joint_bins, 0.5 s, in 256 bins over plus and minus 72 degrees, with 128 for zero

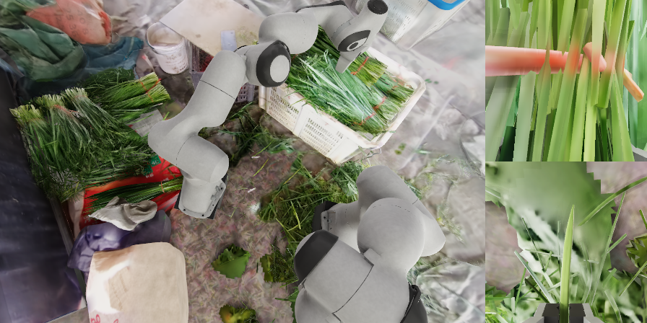R joints 135 45 21 -147 -72 161 106, -289 -281 120, 26 -7 -96, 26 97 0, 7. L joints -15 63 -39 -57 41 121 110, 668 -173 371, 17 -10 -98, -88 43 -20, 62. Camera -208 81 1160, 34 9 -94, 28 -96 1

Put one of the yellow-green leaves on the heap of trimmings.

128 128 128 128 128 128 128 29 128 128 128 128 128 128 128 187
